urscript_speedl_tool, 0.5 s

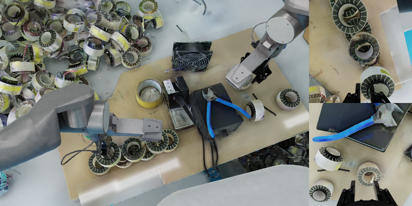R 287 728 381, -1 100 0, -65 -1 76, 36. L -126 719 168, 1 100 0, -1 0 -100, 17. Camera 832, 0 93 37, 100 0 0

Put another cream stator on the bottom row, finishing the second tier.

speedl(in_tool([-0.028, 0.000, 0.048, 0.00, 0.00, 0.01]), a=5) # right
rq_move(122) # right
speedl(in_tool([-0.001, 0.000, -0.001, 0.00, 0.00, 0.00]), a=5) # left
rq_move(255) # left
